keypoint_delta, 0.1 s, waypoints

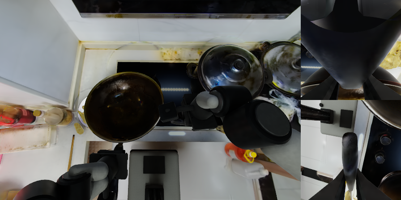R 120 424 38, -12 96 -27, -13 25 96, 14. L -108 470 -66, 4 98 19, -100 4 0, 31. Camera 763, 0 97 25, 100 0 0

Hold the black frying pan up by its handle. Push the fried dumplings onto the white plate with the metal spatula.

R514562495550495492555493465 L516538546530489533469493530
